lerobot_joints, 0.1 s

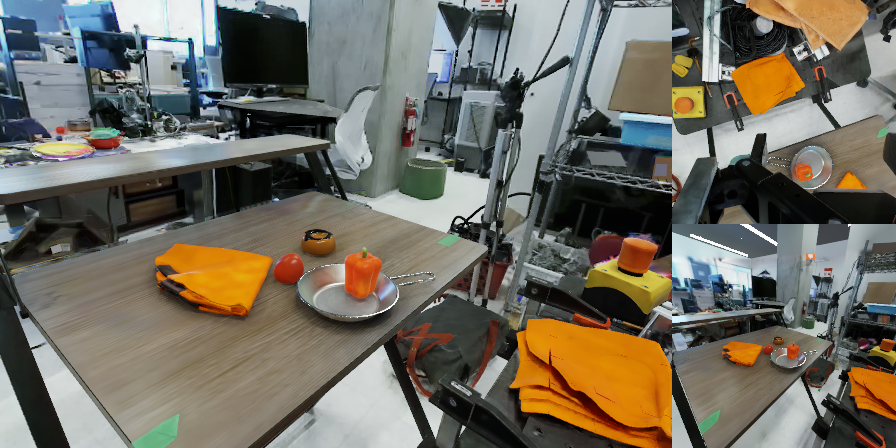R joints -3 -32 -11 -127 7 82 1, 318 -45 478, -17 27 -95, 24 94 23, 88. Camera 257 421 300, 60 -70 -37, -74 -67 6
{"j1.pos": -2.9, "j2.pos": -32.4, "j3.pos": -11.5, "j4.pos": -126.9, "j5.pos": 6.8, "j6.pos": 82.3, "j7.pos": 0.7, "grip.pos": 100}

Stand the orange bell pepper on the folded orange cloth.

{"j1.pos": -2.2, "j2.pos": -32.1, "j3.pos": -11.4, "j4.pos": -127.5, "j5.pos": 6.2, "j6.pos": 83.7, "j7.pos": -1.7, "grip.pos": 100}
